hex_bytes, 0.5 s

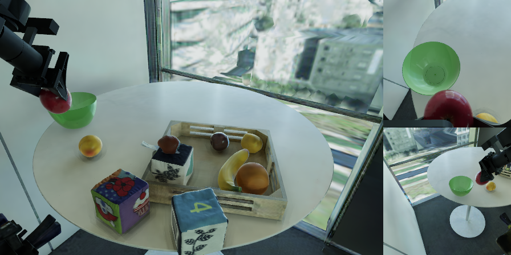R -361 245 571, 12 72 68, 99 0 -17, 67. Camera 402, 1 50 87, 100 -3 0

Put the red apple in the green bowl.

AA36FCA328688727954E0
